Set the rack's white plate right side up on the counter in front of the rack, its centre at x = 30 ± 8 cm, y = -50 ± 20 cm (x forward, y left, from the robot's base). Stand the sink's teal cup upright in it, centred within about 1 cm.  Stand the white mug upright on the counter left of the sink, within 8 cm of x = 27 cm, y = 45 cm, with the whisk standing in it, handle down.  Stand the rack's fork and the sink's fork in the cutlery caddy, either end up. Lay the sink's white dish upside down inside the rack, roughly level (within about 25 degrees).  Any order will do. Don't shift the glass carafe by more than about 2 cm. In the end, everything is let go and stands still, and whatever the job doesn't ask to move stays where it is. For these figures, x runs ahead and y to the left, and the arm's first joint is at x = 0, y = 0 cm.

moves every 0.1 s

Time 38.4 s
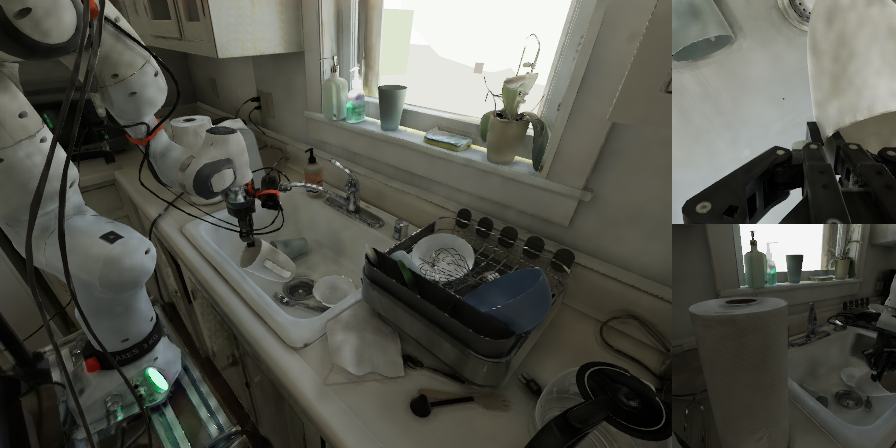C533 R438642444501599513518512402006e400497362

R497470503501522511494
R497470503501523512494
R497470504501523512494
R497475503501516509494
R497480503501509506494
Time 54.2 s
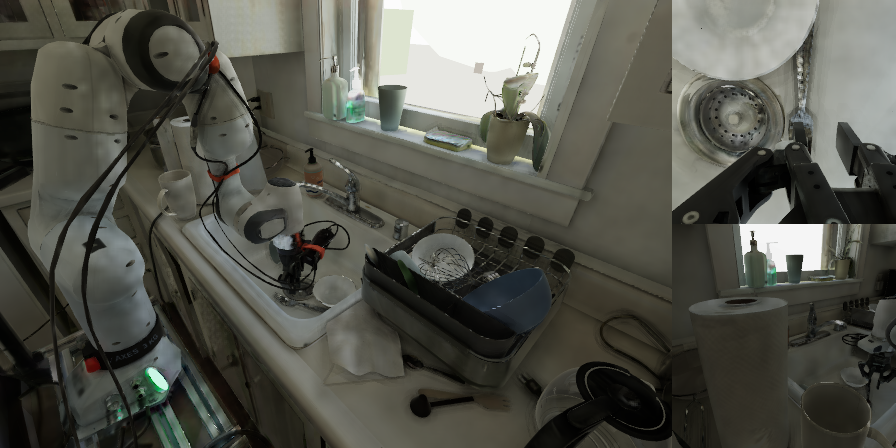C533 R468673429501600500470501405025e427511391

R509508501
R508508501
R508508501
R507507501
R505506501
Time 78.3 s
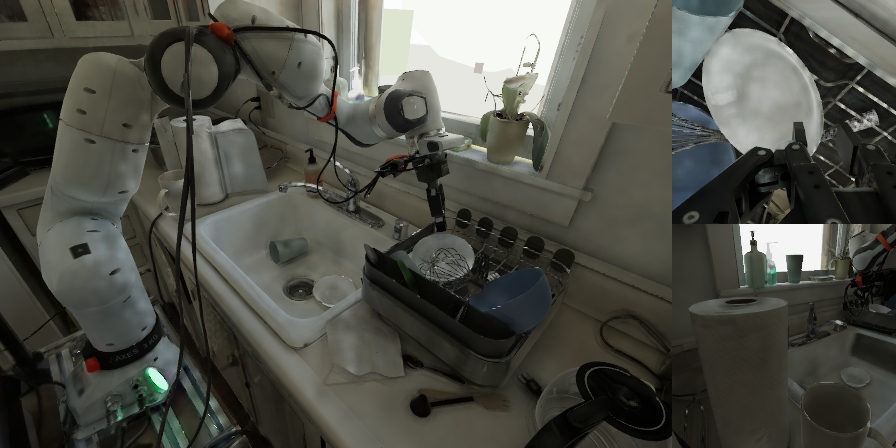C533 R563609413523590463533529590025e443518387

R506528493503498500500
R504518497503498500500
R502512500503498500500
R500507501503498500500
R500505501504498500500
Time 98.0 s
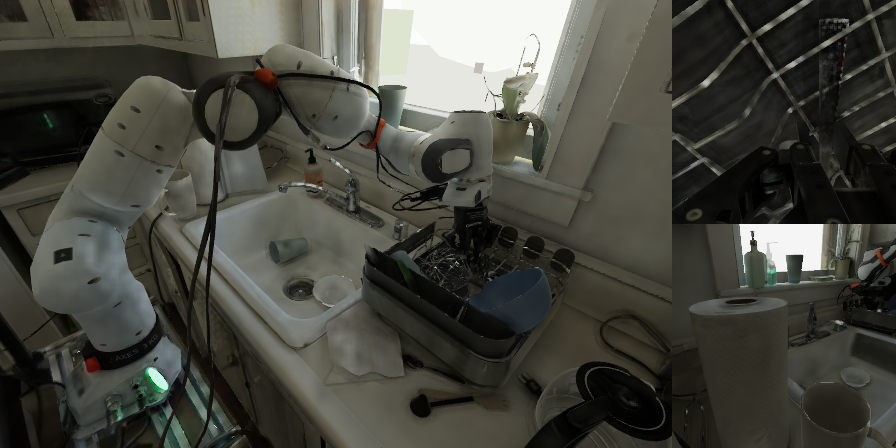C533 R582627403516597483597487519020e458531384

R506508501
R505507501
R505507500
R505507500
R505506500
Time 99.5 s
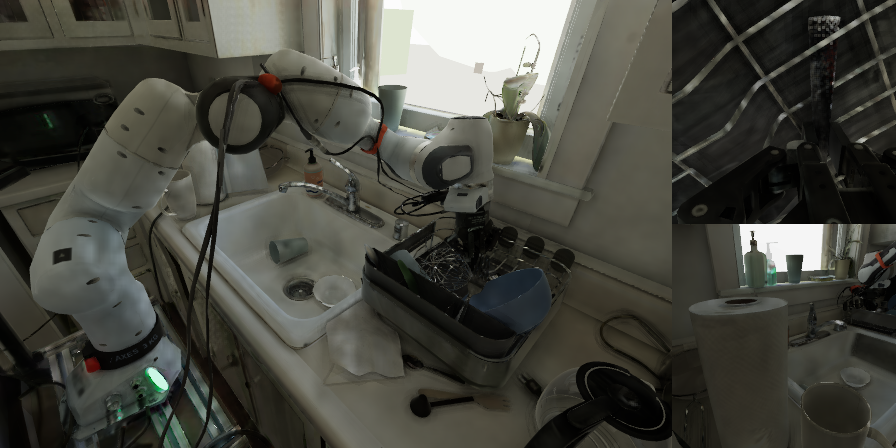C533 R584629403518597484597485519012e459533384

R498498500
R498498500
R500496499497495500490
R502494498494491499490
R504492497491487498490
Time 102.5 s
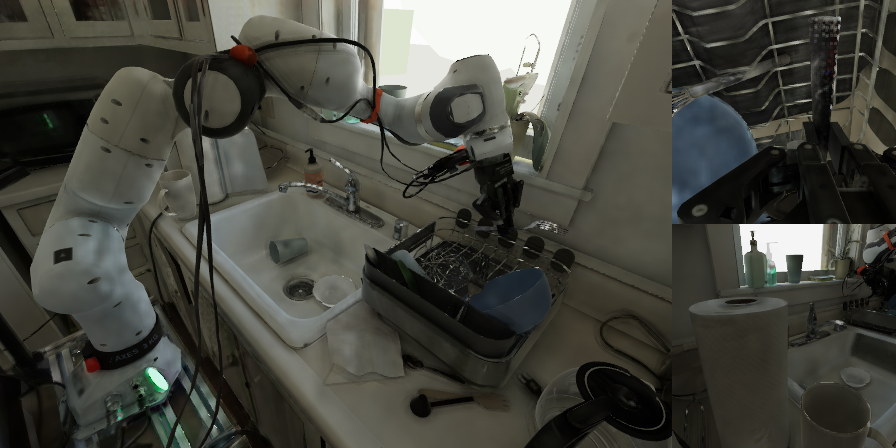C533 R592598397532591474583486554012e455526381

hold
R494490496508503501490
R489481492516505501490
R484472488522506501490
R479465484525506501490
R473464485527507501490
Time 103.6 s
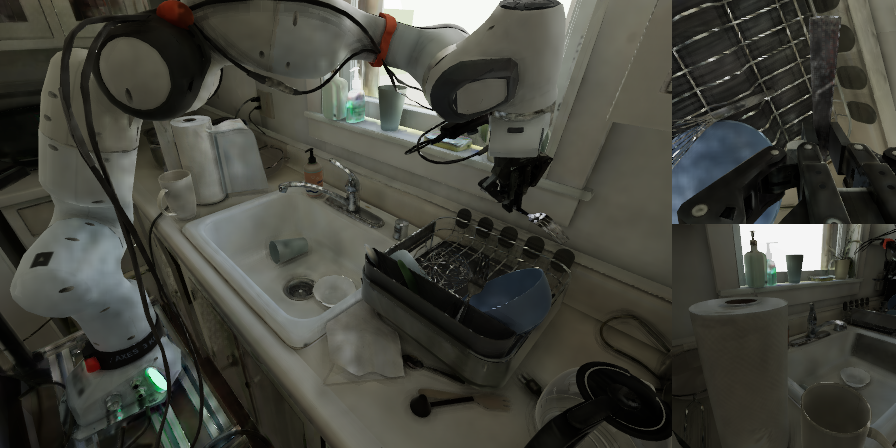C533 R585577389529593524590465526012e446513365

R468476483525508503490
R468476482525508503490
R468477480525508504490
R469478478525508504490
R470479475526509504490
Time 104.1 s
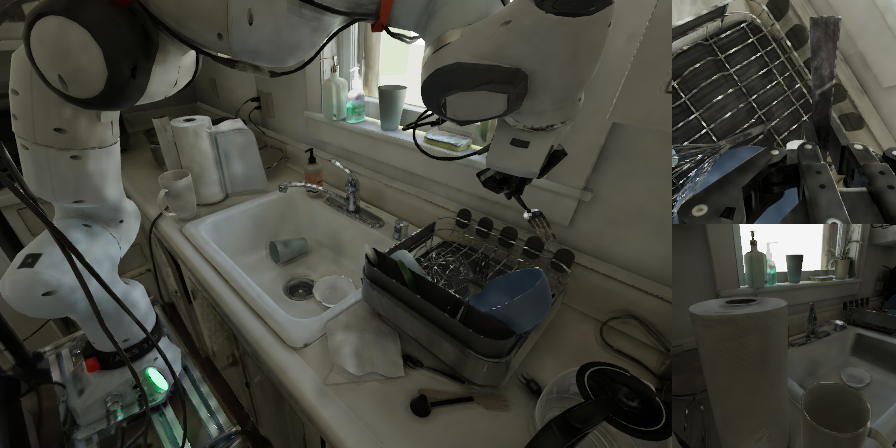C533 R579566382530580551592462505012e439508358

R471480474526509505490
R471481472526509506490
R472482470526509506490
R473484468526509506490
R474487467525509506490
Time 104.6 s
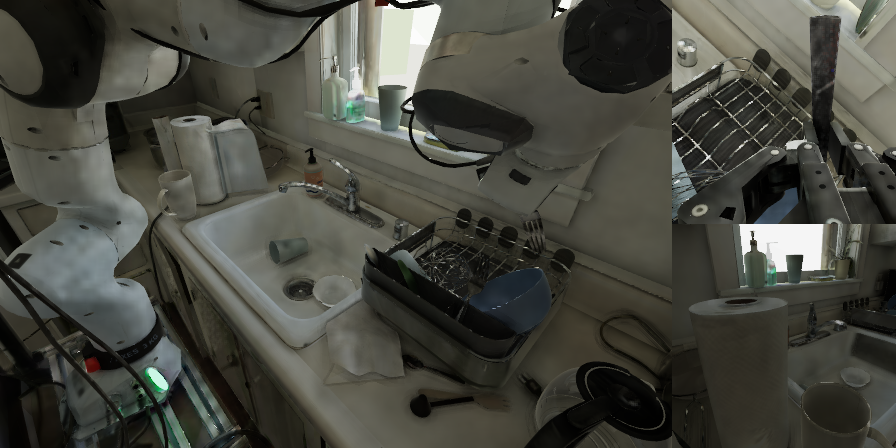C533 R574556371533559574593468485012e435506351

R475490467525510506490
R476493469525510506490
R477497471524510505490
R477500472523511504490
R476505472524512503490
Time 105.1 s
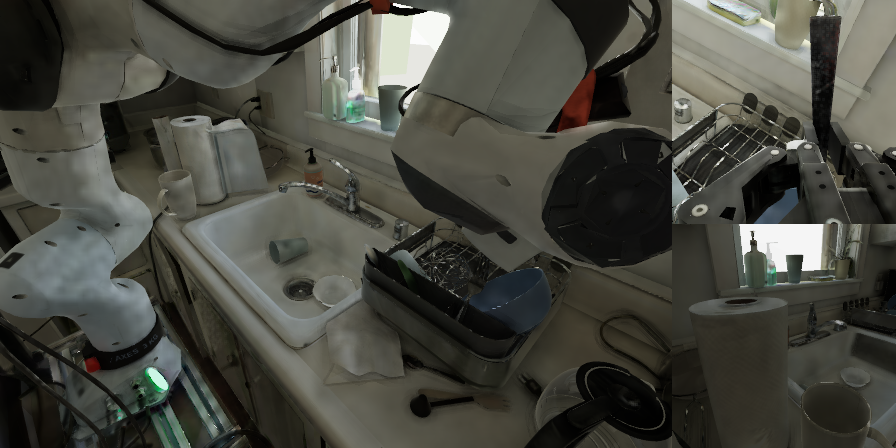C533 R570551358540534585591476467012e434506346

R475508472525513502490
R473514473525514501490
R473518474525514500490
R472523476524515499490
R472527478524516498490
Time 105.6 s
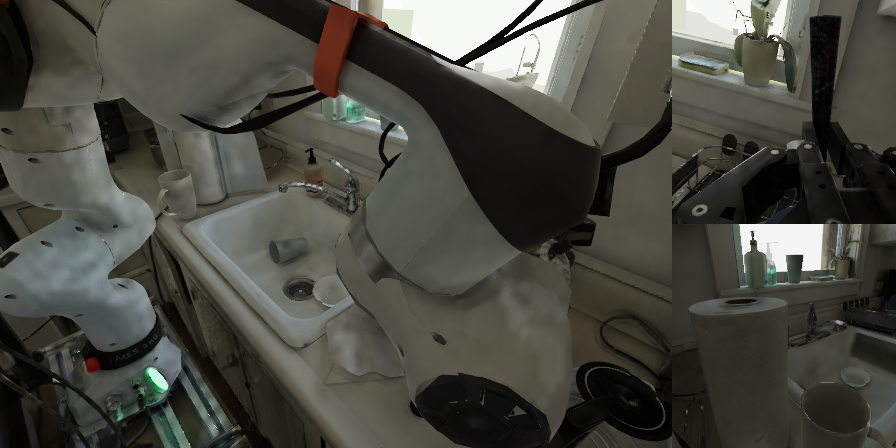C533 R566553347553504584584484448012e432505343

R472529480522516498490
R473528484519514499490
R475525488516512500490
R479519493511508502490
R482517495510506503490
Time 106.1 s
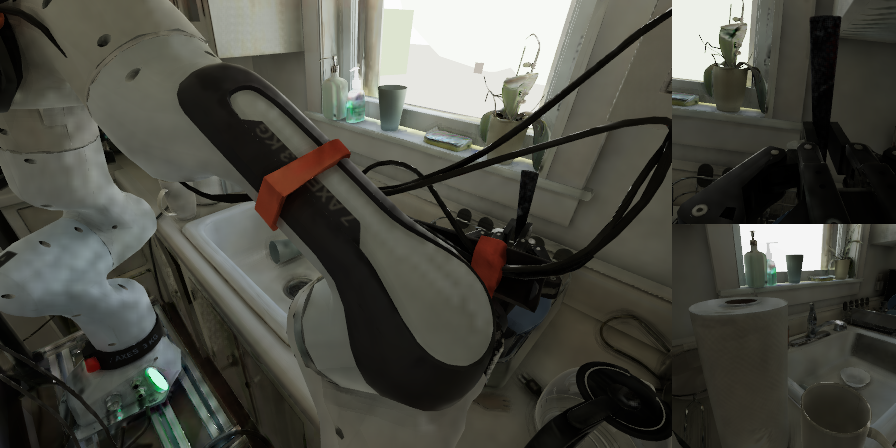C533 R562559340565483574574490434012e431505342

R483516496509506503490
R484517496509505503490
R484519496509505503490
R485520496508505504490
R486521496508505504490
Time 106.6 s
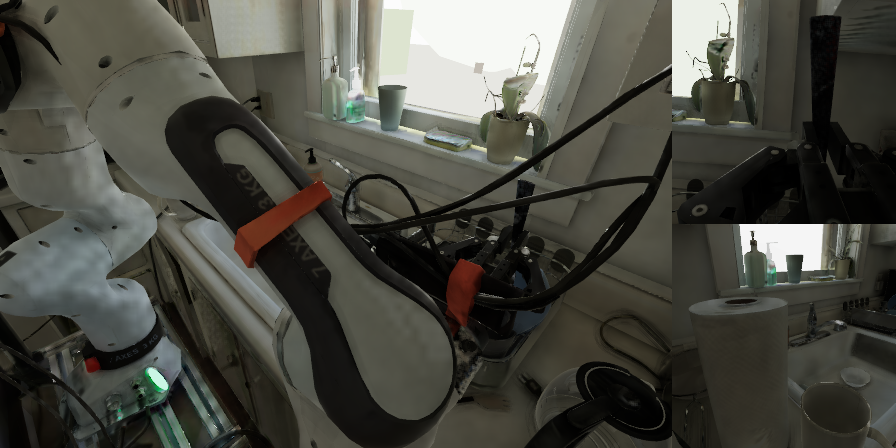C533 R560560338568475569569493428012e431506341

R486521497508504504490
R487519499506502504490
R489517501505501505490
R490516502503501505490
R490514503503500506490
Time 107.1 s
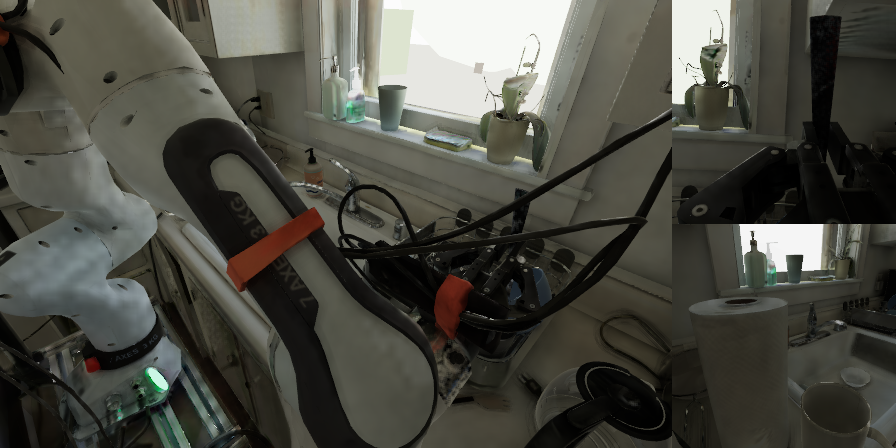C533 R559561336570471566567495426012e432506341

R490514504503500506490
R490514504503500506490
R491512504503500506490
R493507503502500504490
R496502502501500503490
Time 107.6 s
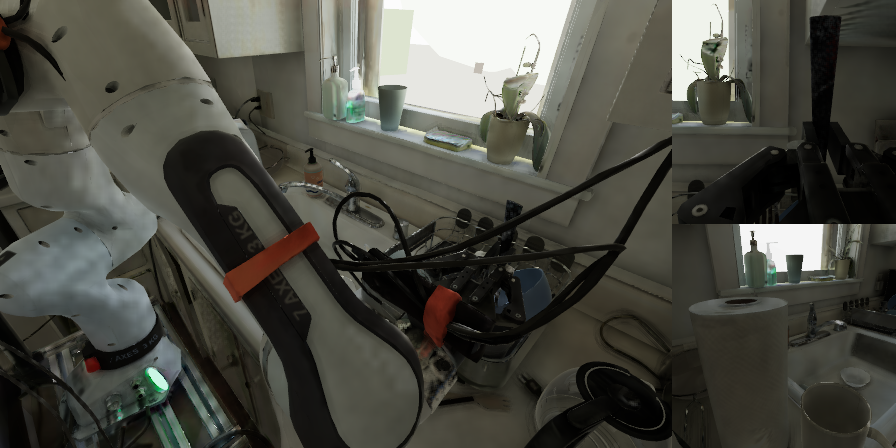C533 R557566337571472565567499426012e432506341

R498498501
R499496501
R500497502
R501500502
R502503501
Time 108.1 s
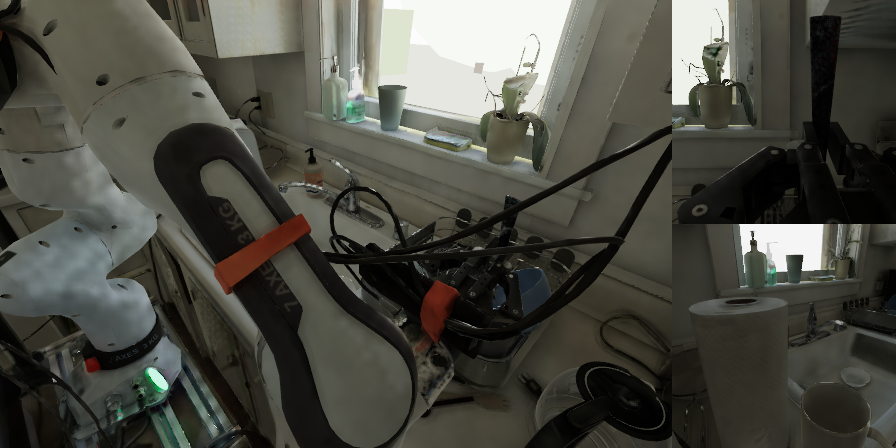C533 R556564337571472565567500426012e430505341

R502504501
R501503500
R501502500
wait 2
R499515499
R499529499500500498490
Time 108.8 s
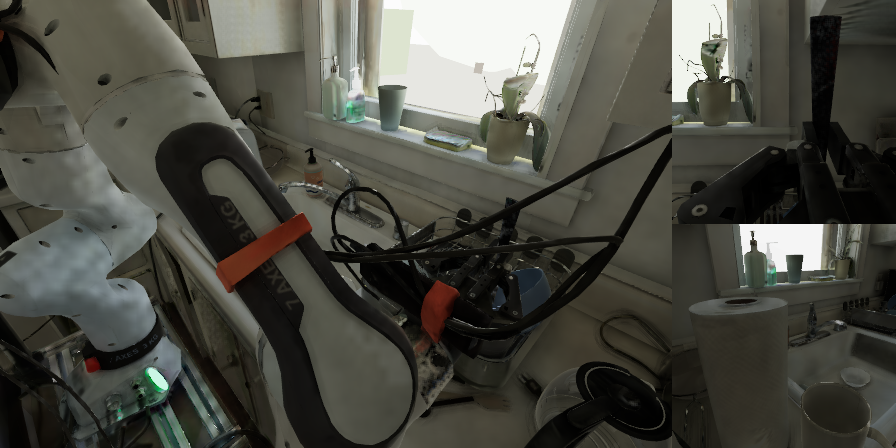C533 R556566337572473564567501426012e431506341

R499539499
R500544500
R500542500501499496490
R500540499501499496490
R501537497501499496490
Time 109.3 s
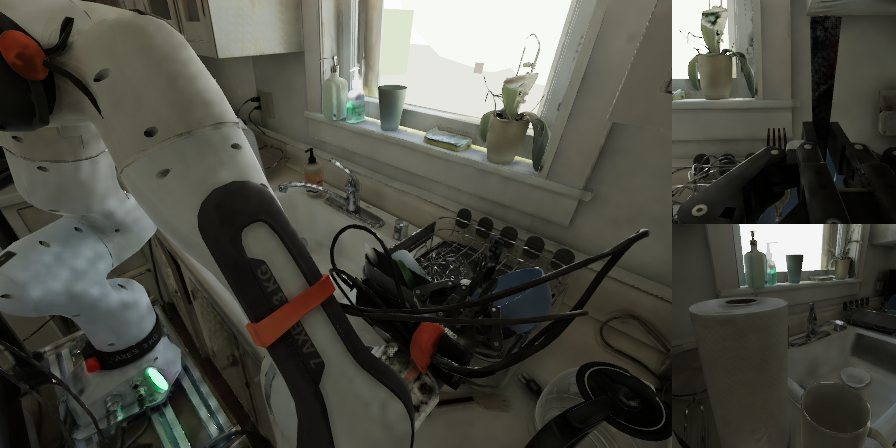C533 R555581338572475565567502426012e438510339

R502533496501499495490
R504523495501500495490
R505520494501500495490
R505516494501500495490
R505514494501500495490
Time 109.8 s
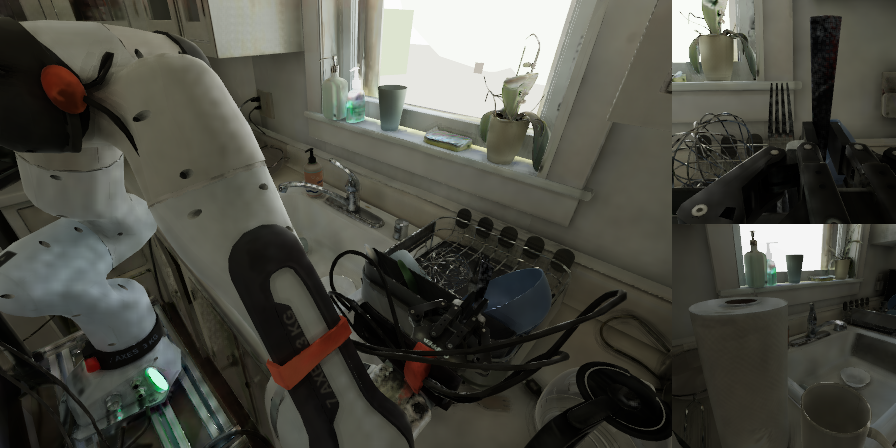C533 R555591339572476565567502426012e444514337

R504513494501500495490
R504510494501500495490
R504509494501500494490
R504508494502500494490
R504508494502500495490
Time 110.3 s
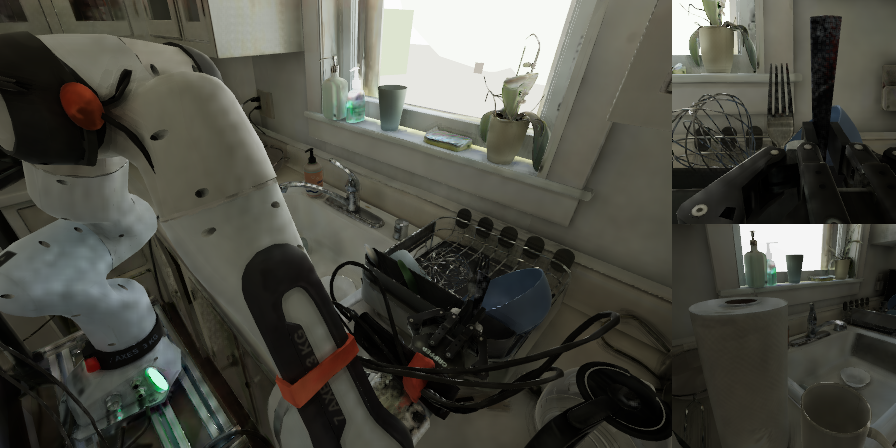C533 R555596339572476565568502426012e447517336

R504507494502500495490
R504506495501500495490
R504503495501500495490
R504500495501500495490
R504499495502500495490
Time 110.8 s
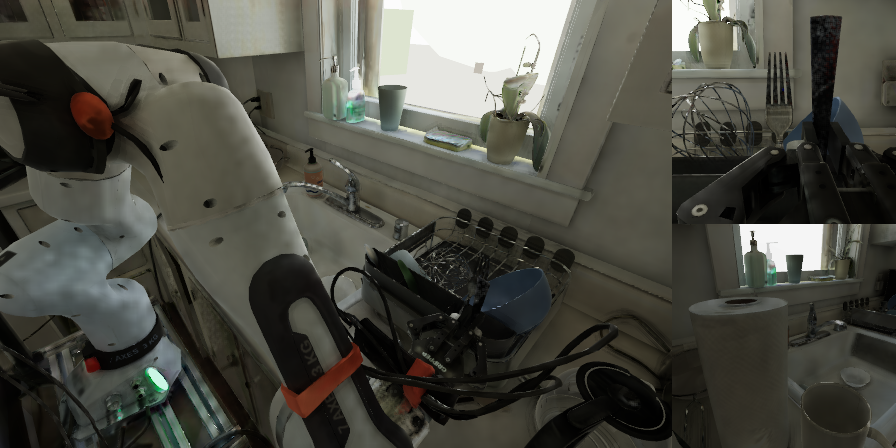C533 R555598339572476565568502426012e448518335

R503499495502500495490
R503499495502500495490
R503500496501501495490
R503500497501501497520
R503500499501501498520
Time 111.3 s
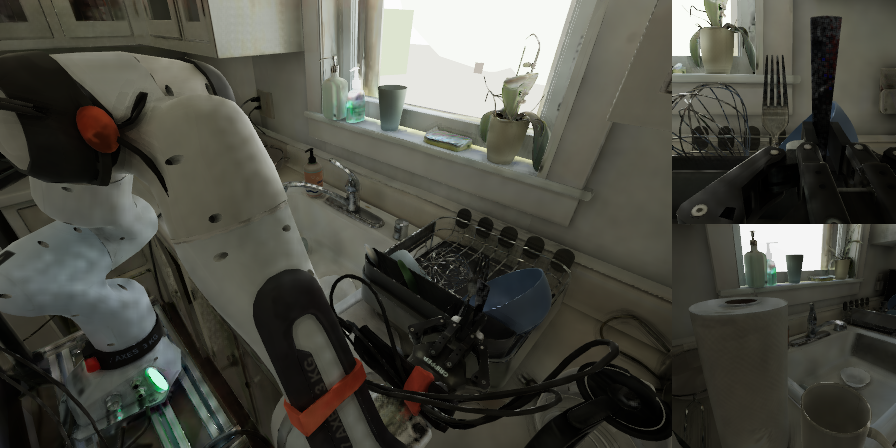C533 R556598337571472565568500426017e450520334

R503499500501500499520
R501499501500500500511
hold
hold
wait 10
R487500490
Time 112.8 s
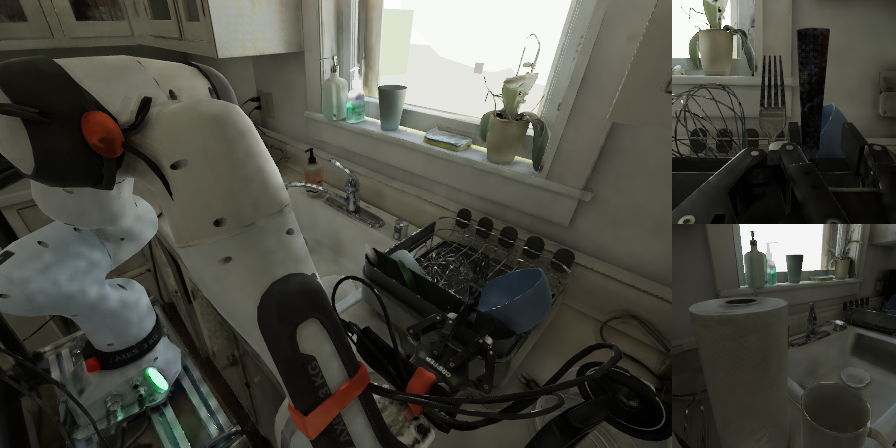C533 R556598337571472565568499426032e450520333

R476500481499500500500
R466499473
R469497480
R469490489494494496500
R469484500490491494500
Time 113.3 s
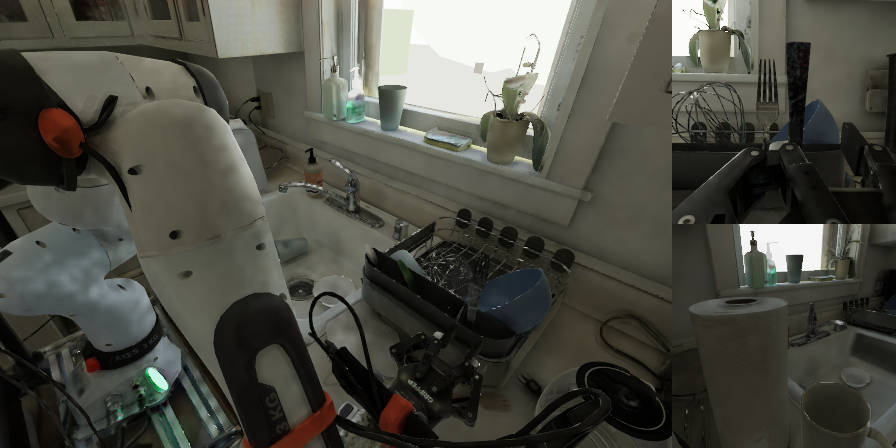C533 R548598328571473565567497426032e447519331

R470477511485487492500
R473472515483486491500
R475469520481485490500
R477467523479484489500
R479468525478483489500
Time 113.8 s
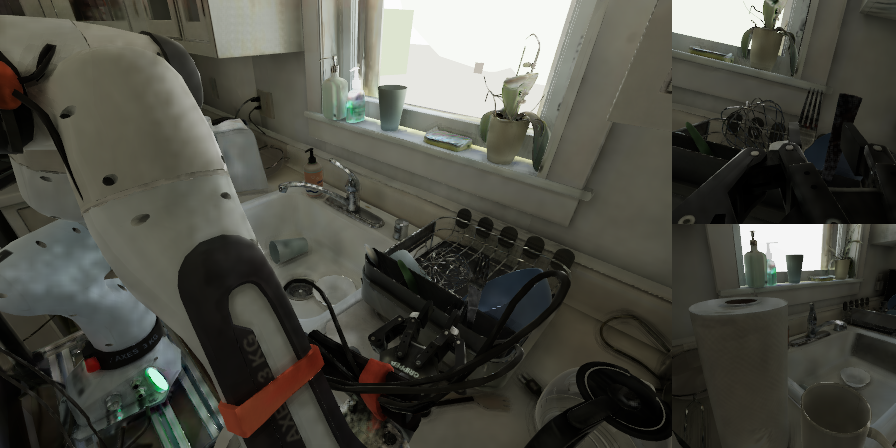C533 R538587333558481579575475439032e439513333

R480470525477483490500
R481472524476483490500
R482474523475484490500
R482474522475484490500
R482474522475484490500
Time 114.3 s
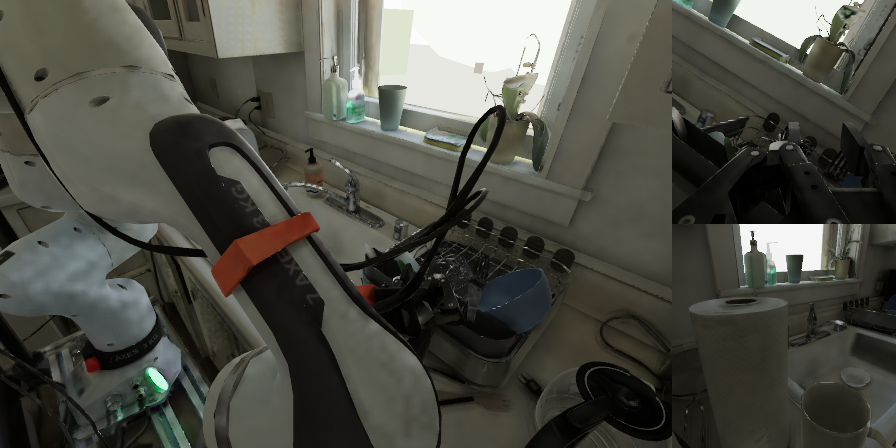C533 R531575342540498592580452464032e429506338

R482474521475484490500
R482475520474485490500
R483476519475485489504
R484477519475484489500
R486480519475484490500
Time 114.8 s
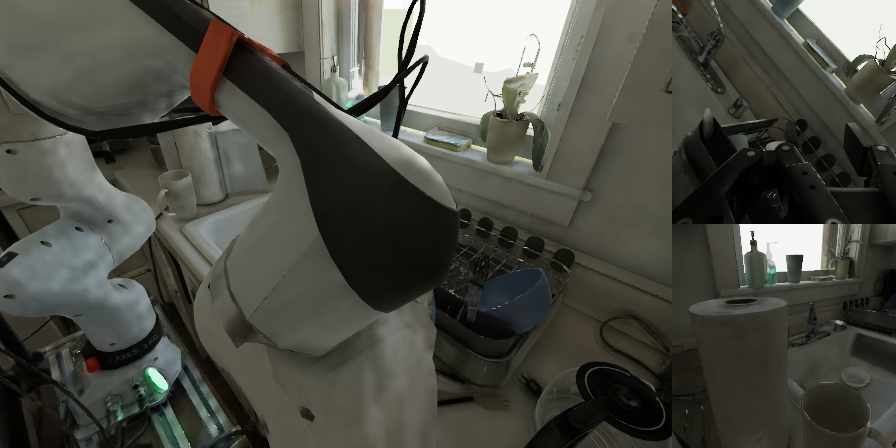C533 R524564350524520595576435494037e418500344

R489484518476484490500
R492487518476483490500
R495490517476483490500
R498493515476482490500
R501495514477482491500
